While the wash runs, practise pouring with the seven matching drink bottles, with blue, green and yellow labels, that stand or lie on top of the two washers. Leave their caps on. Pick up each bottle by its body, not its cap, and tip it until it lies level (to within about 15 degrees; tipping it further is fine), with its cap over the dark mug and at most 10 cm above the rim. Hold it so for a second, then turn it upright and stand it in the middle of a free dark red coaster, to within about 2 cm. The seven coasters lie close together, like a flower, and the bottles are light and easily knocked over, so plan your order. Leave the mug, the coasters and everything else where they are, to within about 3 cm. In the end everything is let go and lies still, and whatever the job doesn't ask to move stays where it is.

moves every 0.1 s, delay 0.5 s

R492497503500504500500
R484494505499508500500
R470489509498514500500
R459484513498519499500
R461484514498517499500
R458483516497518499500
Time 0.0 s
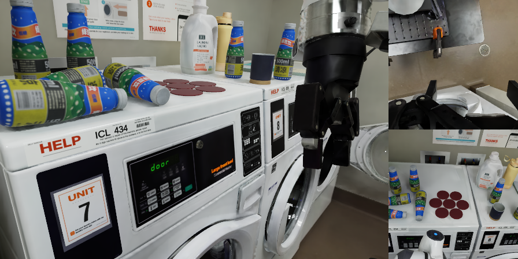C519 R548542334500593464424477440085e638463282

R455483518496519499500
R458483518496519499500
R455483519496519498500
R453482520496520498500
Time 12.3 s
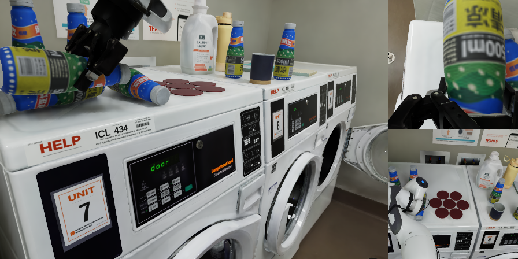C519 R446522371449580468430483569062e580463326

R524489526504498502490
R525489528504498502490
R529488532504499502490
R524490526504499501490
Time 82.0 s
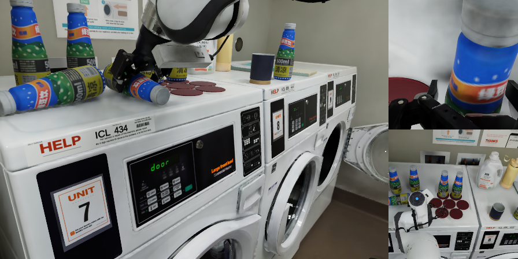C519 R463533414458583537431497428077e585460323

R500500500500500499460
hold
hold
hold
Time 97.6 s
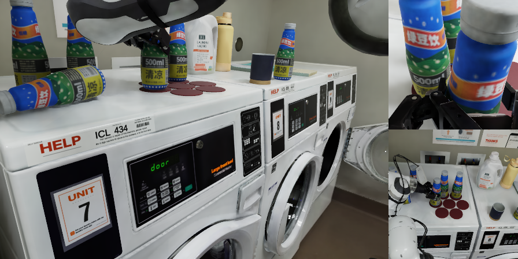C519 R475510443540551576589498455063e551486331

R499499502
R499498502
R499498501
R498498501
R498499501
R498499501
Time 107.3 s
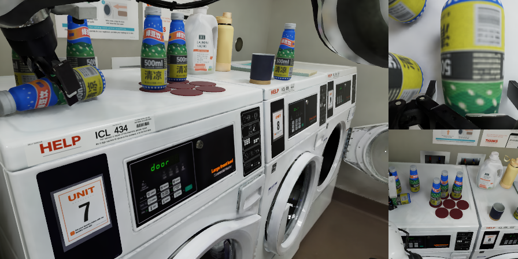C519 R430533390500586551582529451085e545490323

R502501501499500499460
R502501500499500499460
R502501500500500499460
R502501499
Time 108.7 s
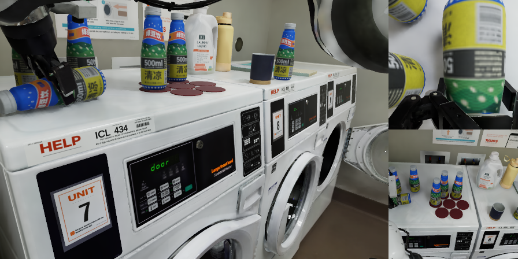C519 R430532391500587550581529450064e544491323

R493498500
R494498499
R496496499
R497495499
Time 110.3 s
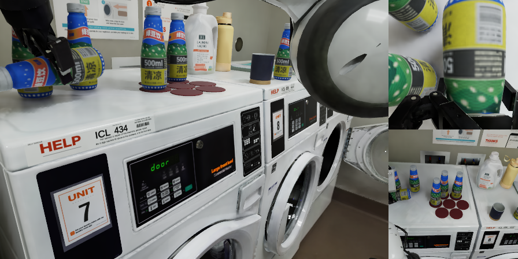C519 R429522391500586550582529451064e539499324

R536492507499506501490
R548490509499508502490
R556489509499508502490
R546493504499506501490
R548495503499507501490
R548496503499507501490
R550496507499508502490
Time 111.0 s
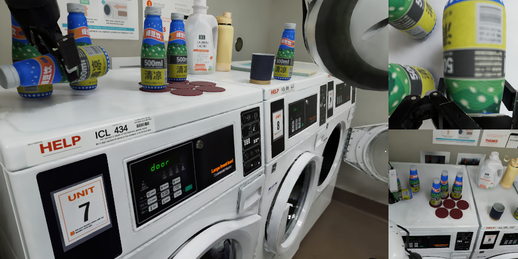C519 R433521393500586550581529449064e543493324

R543498506499507502490
R544496508499507503490
R545496509500507503490
R548496511500508503490
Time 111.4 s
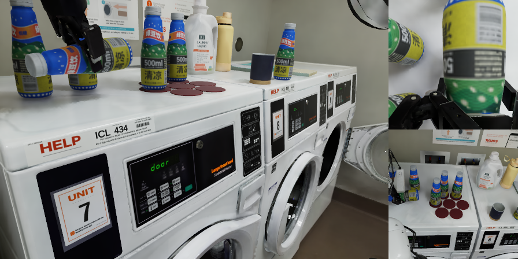C519 R444516398504587550577529444064e553481324

R540497508500506503490
R541497509499506503490
R541497511499506503490
R544497514500507504490
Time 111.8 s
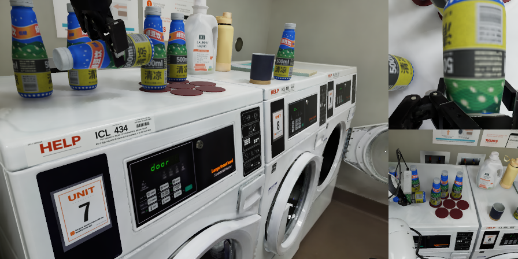C519 R456513402507587549574529439064e560474323

R537499510500506504490
R538499511500506504490
R539499512500506504490
R542498515500507504490
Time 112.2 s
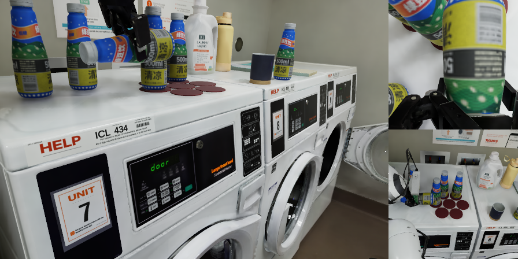C519 R466510408510587548569529434064e567469323

R535500511500506503490
R535500513500506504490
R535500514500505504490
R539500518500506504490
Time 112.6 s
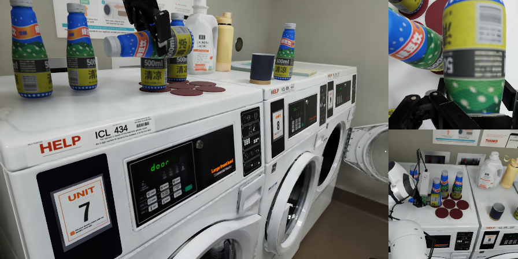C519 R477508415512587548565529430064e572466323

R533501513500505503490
R534500514500504503490
R533500516500504503490
R537499519500504503490
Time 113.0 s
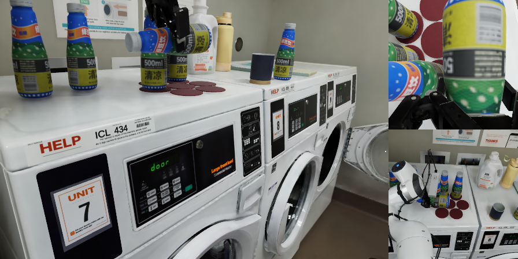C519 R487506421514587547560530426064e577464324

R531501515500503503490
R532501517500502503490
R533501517501503503490
R536500520501503503490
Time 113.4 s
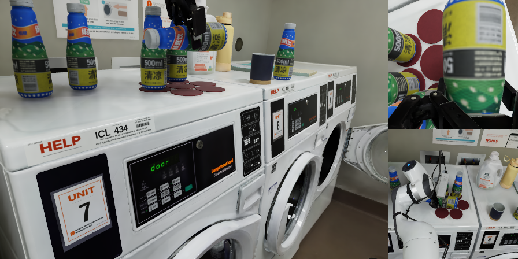C519 R497504429517587546554531422064e580463325

R530501516500502503490
R531501517500502503490
R532501518500503503490
R535500522501503503490
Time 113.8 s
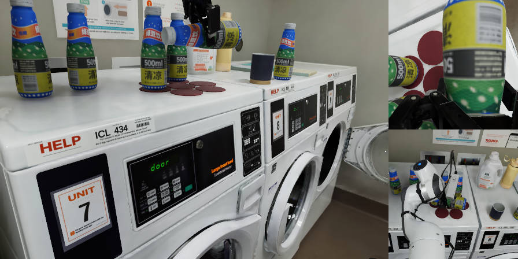C519 R506502436518587545549532419064e582462326

R528501517501502503490
R529500519501502503490
R530500520501503503490
R533499523501503503490
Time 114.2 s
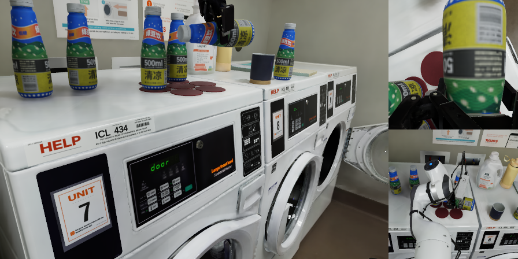C519 R516500444519587545544533417064e585462327

R527500519501502503490
R527499521501503503490
R528499524501503503490
R531498528501504503490
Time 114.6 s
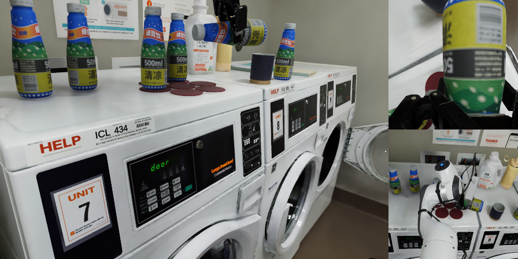C519 R526499451520587545540534415064e586462328

R525500525501503503490
R525501528502503502490
R526502530502503502490
R529502533502504502490
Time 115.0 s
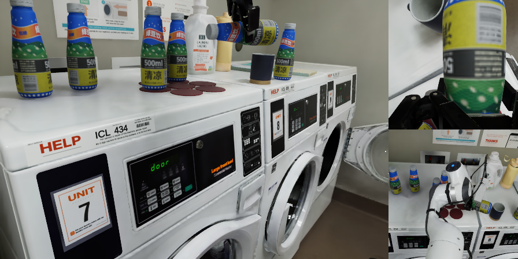C519 R535498458521587544535536413064e588462330

R524502529502503502490
R526502530502503502490
R527502531502504502490
R531502534502504502490
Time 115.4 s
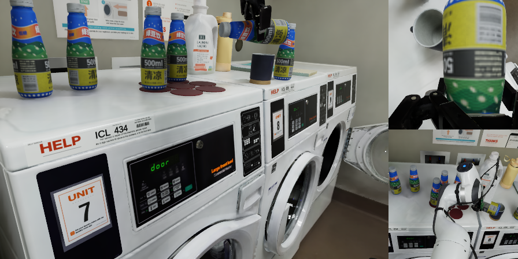C519 R545497465521587544530537412064e589462332

R526502530502503502490
R527503531502503502490
R529504532503504502490
R532504535503505503490
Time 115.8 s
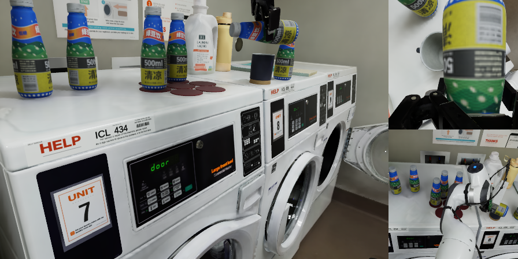C519 R554497472522587544526538411064e589464336

R527504531503504502490
R529505532502504502490
R528506531503503502490
R527506530503503502490
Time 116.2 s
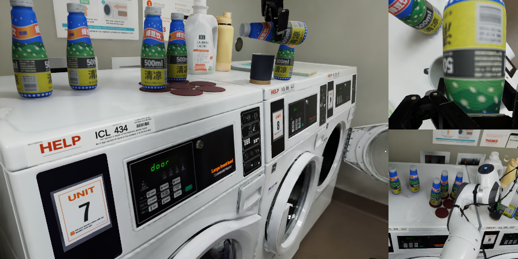C519 R563496480523587544521539411064e589466341

R524505526502503502490
R520505523502503502490
R516504520502502501490
R515504518
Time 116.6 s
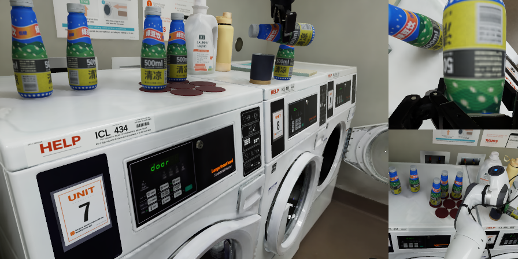C519 R572497487523587544516541410064e589469346

R513505516502501501490
R512504514
R511504512501501501490
R511504512501501502490
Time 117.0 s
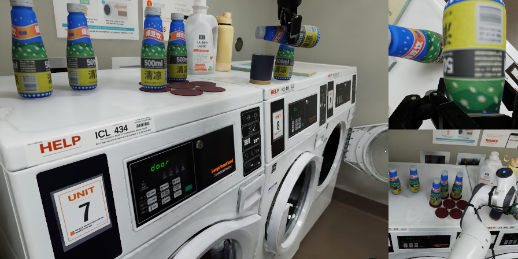C519 R579498493524586544512543410064e590472350

R511504512501502502490
R512504511
R510504509
R507504507
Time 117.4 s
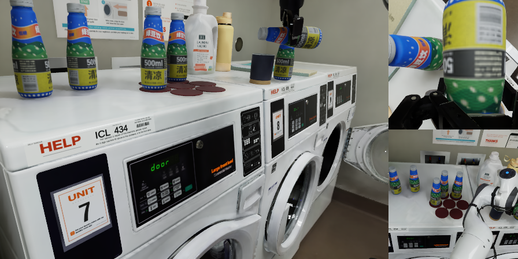C519 R581499496524586545511543411064e590474353

R505503505
R505503503
R505503503
R506504502
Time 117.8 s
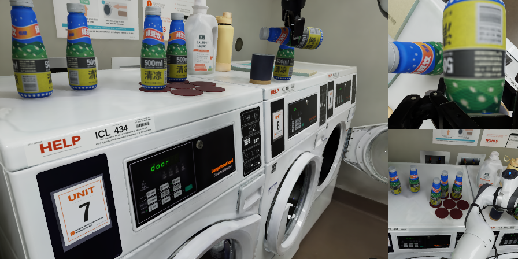C519 R583499499524586545510544411064e590475355

R505503502
R503503502
hold
R498500501
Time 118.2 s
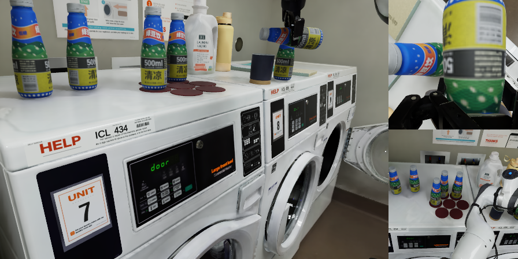C519 R584499499524586545510544411064e590476356

R498499500
hold
hold
hold
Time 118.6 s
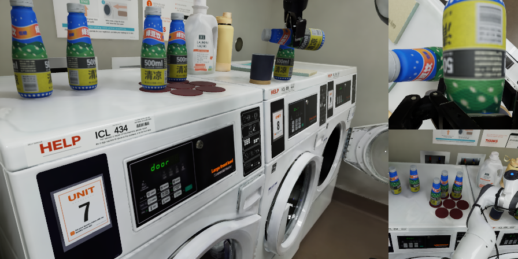C519 R585500500524586545509544411064e591476356

hold
R493498492500500503490
R486495485499500507490
R476492474498500512490
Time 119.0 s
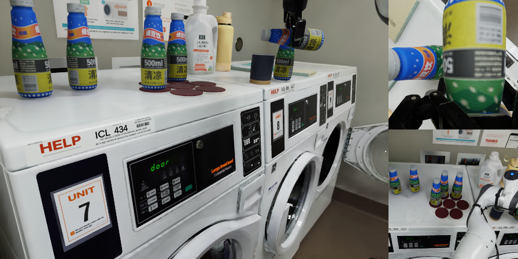C519 R585500500523586545509544411064e591476356

R469490464497501516490
R469491459496501517490
R467493453494502518490
R465496450493502519490
R464499450493502519490
R462501451493502520490
R461503451492502520490
